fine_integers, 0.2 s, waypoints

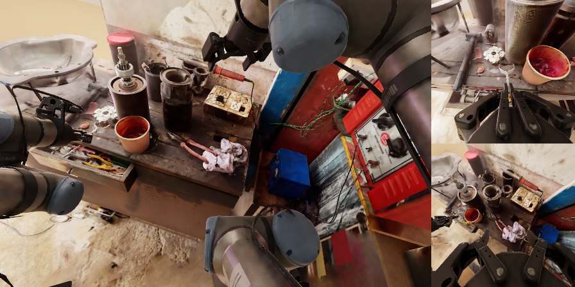R 376 -225 412, 47 2 -88, 0 -100 -2, 87. L 493 190 103, 58 -30 -76, -47 -88 -2, 6. Camera -49 -31 666, 58 -29 -76, -28 -95 14
37633,-22550,41197,-30297,70,-7590,8699,49299,19019,10292,27230,-6849,10211,625

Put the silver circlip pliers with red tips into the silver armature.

37633,-22550,41201,-30297,70,-7592,8700,49480,19039,11607,27344,-7224,9688,0
